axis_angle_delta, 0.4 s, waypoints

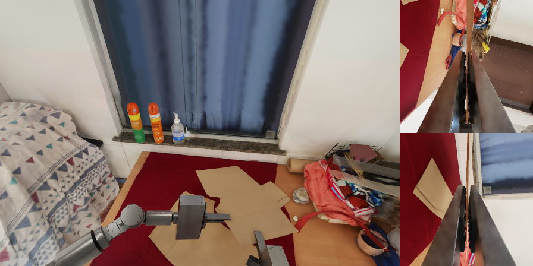R 348 -191 172, 97 -3 -23, 22 -14 97, 1. L 410 -91 172, 8 -98 -16, 22 -14 97, 1. Base. Camera 55 -2 829, 79 0 -61, 0 -100 -1

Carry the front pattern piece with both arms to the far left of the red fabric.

right position: 12.1 9.1 3.1; rotation: 0.20 0.42 0.89 17.6; gripper: 0.0
left position: 9.1 10.4 3.2; rotation: 0.18 0.42 0.89 17.8; gripper: 0.0
base: 0.0 0.0 0.0
